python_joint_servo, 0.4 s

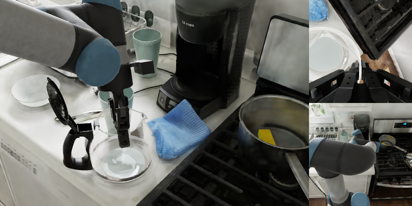R joints -187 -86 122 -116 -117 21, 410 -28 134, -20 -44 -88, -38 -79 48, 4. Camera 68 -519 684, 52 60 -61, 75 -66 0
arm.servo_j([-3.263, -1.506, 2.122, -2.024, -2.042, 0.367])
arm.gripper.move(0.004)

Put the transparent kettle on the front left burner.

arm.servo_j([-3.366, -1.599, 2.028, -1.885, -2.052, 0.251])
arm.gripper.move(0.000)
